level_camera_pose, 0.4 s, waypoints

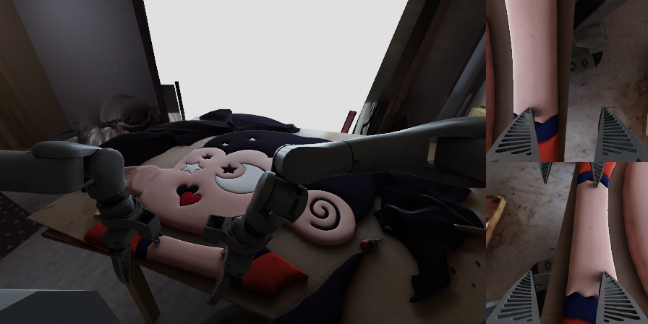R -64 538 307, -38 92 9, 17 -3 99, 119. L -294 541 354, 1 100 2, -27 2 -96, 119. Base. Camera 570, 0 50 86, 100 0 0
R484634327462592509517497599119 L427635338501600502473502404119 B500500500

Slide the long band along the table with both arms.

R484635327462592509517498599119 L426635339501600502473502404119
